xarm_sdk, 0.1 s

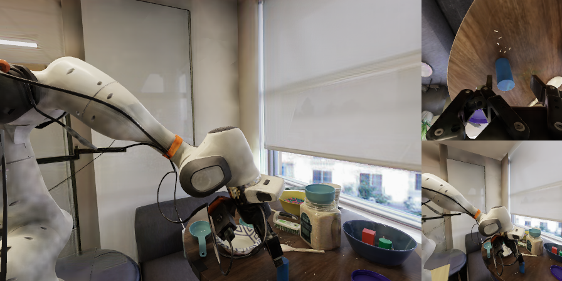R 523 -180 77, 37 -9 -93, 31 95 3, 59. Camera 172 -563 407, 43 90 -8, 90 -43 -2
arm.set_servo_cartesian([523.2, -179.7, 76.8, 178.1, 22.1, 161.1])
arm.set_gripper_position(566)

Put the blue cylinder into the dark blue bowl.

arm.set_servo_cartesian([534.7, -188.7, 86.5, 179.9, 23.6, 160.9])
arm.set_gripper_position(562)
